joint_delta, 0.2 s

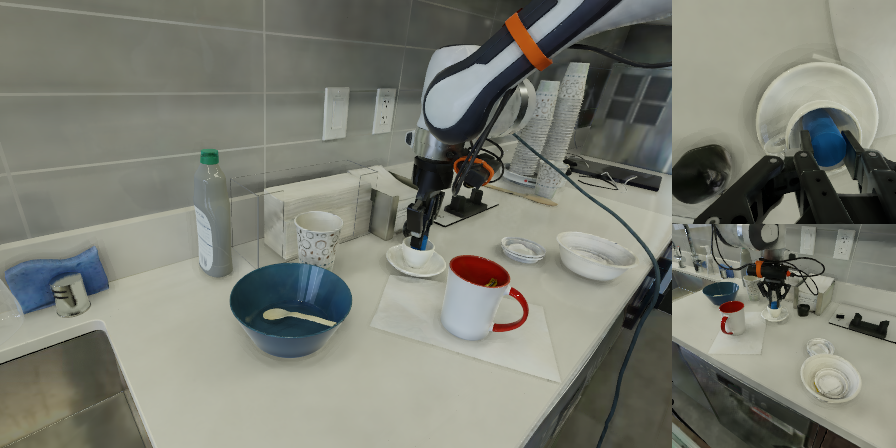R joints -8 19 3 -119 -1 138 -20, 585 -55 67, 0 0 -100, -28 96 0, 29. Camera 220 506 393, 67 -61 -43, -64 -76 8

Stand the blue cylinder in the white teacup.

R500497500497500499499471
